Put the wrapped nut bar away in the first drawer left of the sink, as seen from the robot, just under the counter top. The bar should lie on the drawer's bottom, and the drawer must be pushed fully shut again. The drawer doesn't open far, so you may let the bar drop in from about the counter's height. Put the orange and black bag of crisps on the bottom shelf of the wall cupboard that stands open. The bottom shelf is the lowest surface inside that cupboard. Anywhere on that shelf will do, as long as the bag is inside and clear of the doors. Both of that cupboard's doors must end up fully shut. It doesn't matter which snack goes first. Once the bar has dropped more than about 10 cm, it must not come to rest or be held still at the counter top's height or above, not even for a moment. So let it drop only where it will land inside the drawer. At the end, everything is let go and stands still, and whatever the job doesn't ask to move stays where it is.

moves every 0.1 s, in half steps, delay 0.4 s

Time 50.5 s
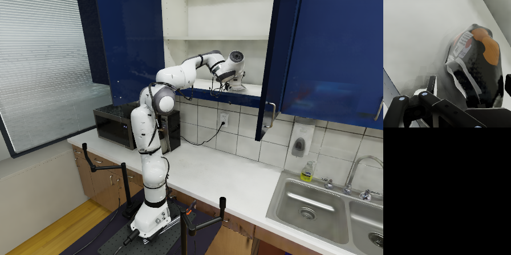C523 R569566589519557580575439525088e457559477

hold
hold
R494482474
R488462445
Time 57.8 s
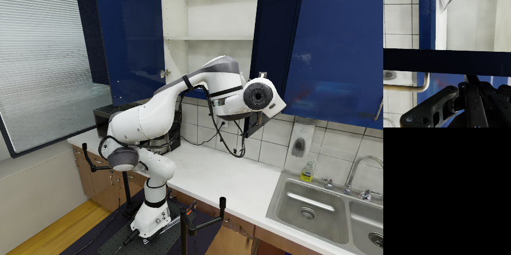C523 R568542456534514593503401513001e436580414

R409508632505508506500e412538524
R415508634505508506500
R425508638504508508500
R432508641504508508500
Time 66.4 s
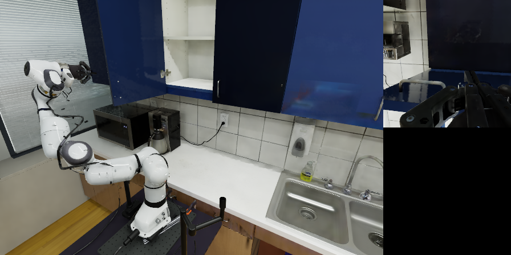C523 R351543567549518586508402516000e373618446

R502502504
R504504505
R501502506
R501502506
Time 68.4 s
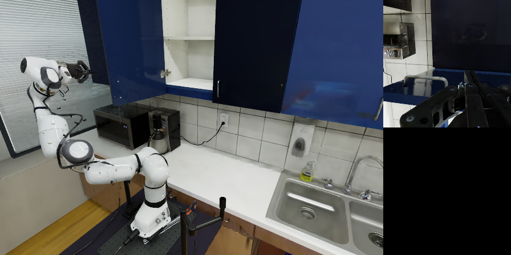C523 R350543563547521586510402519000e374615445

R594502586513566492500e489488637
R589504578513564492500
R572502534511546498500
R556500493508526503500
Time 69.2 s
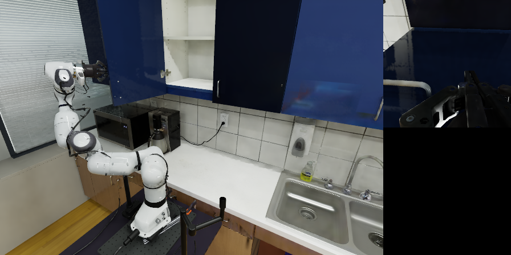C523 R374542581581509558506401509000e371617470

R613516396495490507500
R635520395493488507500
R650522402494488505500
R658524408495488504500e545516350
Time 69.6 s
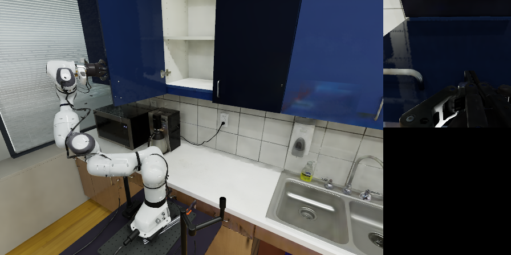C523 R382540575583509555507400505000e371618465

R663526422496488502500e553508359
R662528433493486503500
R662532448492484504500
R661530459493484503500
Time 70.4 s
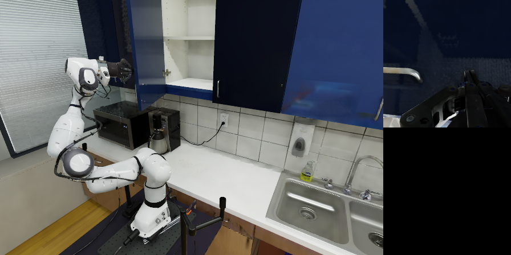C523 R422539551575515564512401510000e380619429

R653528537489482505500
R653526550489482505500
R650524565489482505500
R647522577489480505500
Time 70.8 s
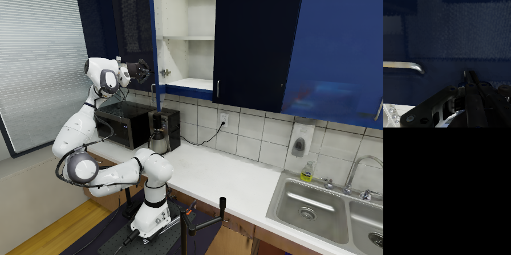C523 R447539545572516568512401510000e387616421

R642522590488480506500
R637522601488478506500
R627522614488478506500
R622520623489478505500
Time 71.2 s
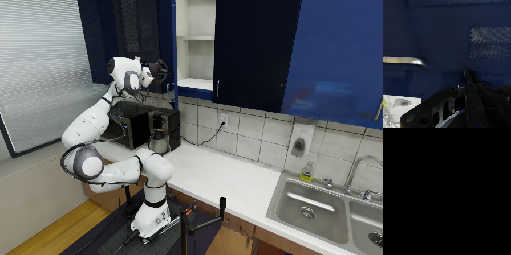C523 R469539546568517571513402512000e392608419

R607514629489480505500
R596510631489480505500
R578508629489482505500
R562506624490482503500
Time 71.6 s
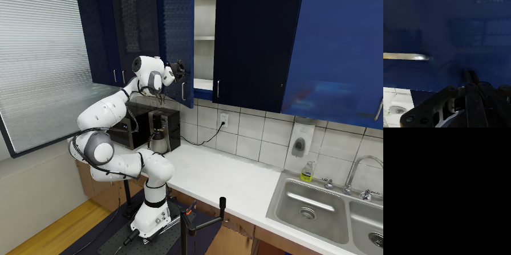C523 R494541555563520575514402515000e403590422

R542506613492484501500
R529506604493484503500
R516506592493486503500
R507506583494486501500
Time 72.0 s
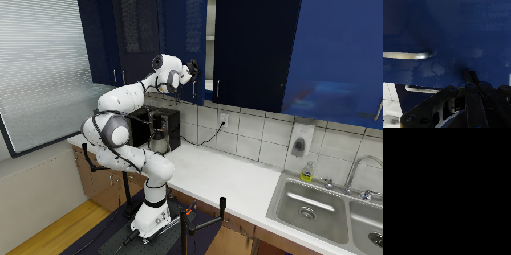C523 R511542567558524578515403518000e415576430

R500506576494486501500
R495508570496488502500
R491510565496488502500
R486510561496490502500
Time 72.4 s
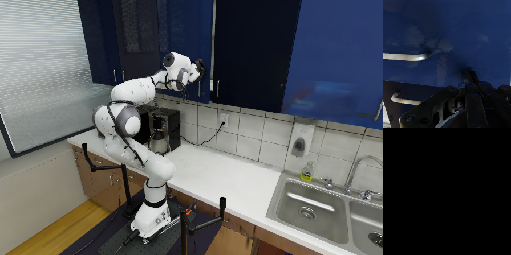C523 R520542575556525579515403520001e424569436

R485512560496490502500
R483512559496490502500
R483512559496490502500
R483512559496488502500
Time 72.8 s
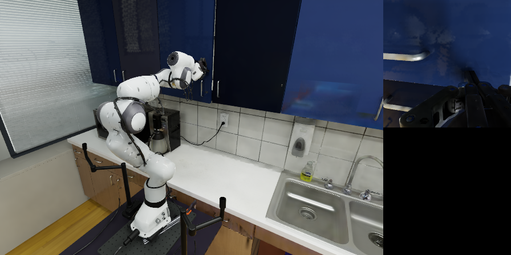C523 R523541579555526580515403521001e428566439

R483512559497488500500
R483512559497488500500
R481514555496490502500
R477514553496490502500
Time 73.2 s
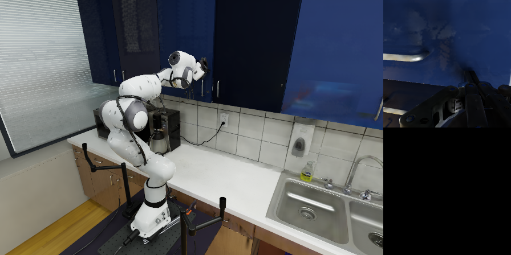C523 R524541581555526580515403521001e430565441

R475514549496490502500
R472514546496490502500
R470514545496490502500
R472514544498490503500
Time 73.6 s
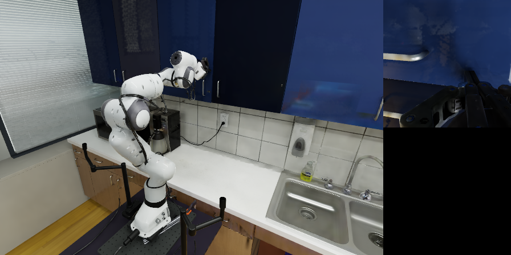C523 R526541583554526580514403522001e431564442

R475514539498492503500
R485510528499494502500
R490512525
R493512524
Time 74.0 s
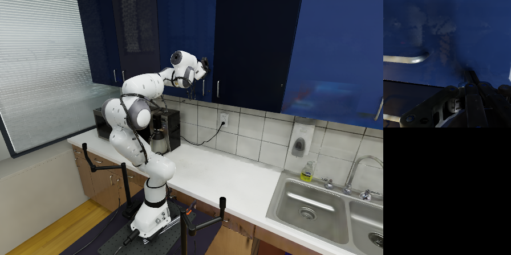C523 R525541584553526581514404522000e432564443

R494512523
R472506485498498503514
R450502450
R427504412499498502540
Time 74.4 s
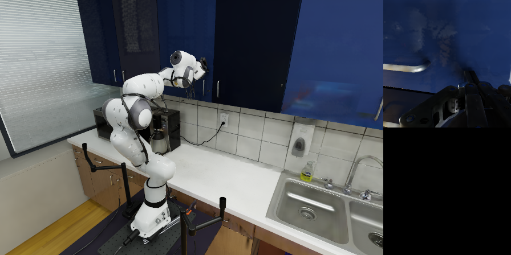C523 R523541586552526581514404523000e433564443

R412512379499498502533
R402524358498500503540
R398534347498500503540
R421536383498500503540
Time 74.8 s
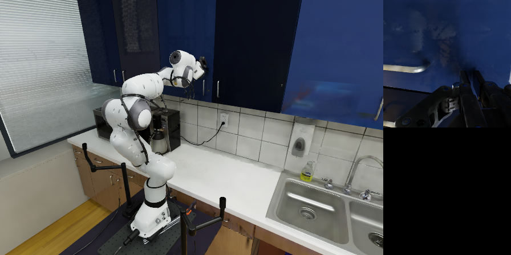C523 R521540585551526582514404523014e432565440

R447538423498500503540
R472538460498500503537
R486536485497500505527
R493532495497500505517
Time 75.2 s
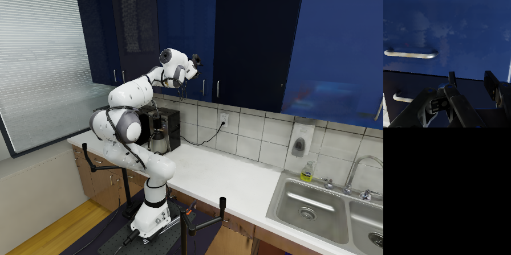C523 R510538568551526582513403522047e424573428

R493526495498500503508
R493518493
R491510491
R491504491
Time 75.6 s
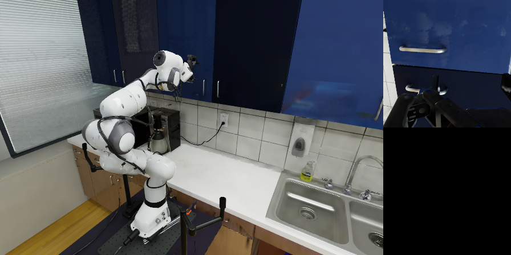C523 R506540562551526582513403522084e420579422

R495500494
R497500498
hold
hold
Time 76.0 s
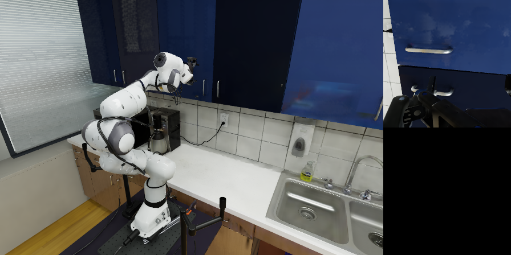C523 R506542562550527582514404523088e420579421

hold
hold
hold
hold
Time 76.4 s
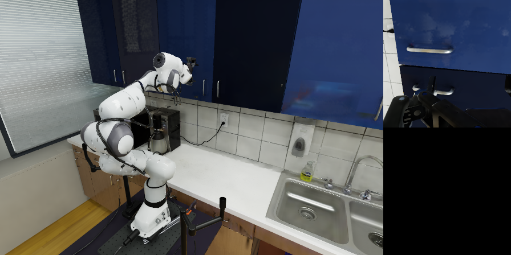C523 R505543561550527582514404523088e419580420

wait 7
R502496501
R500496500
R500496500
R500496500
R500496500
R501496498
R503496500
hold
hold
hold
hold
hold
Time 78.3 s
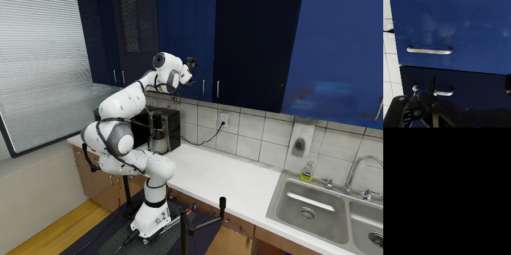C523 R505542561550527582514404523088e419580421

hold
hold
hold
hold
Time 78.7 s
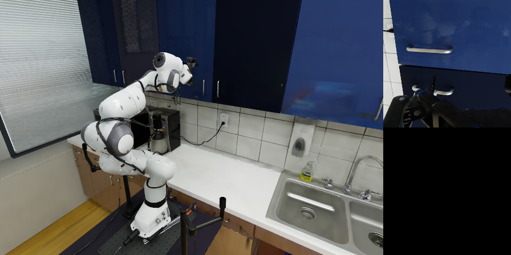C523 R505542561551527582514404523088e419580421

done
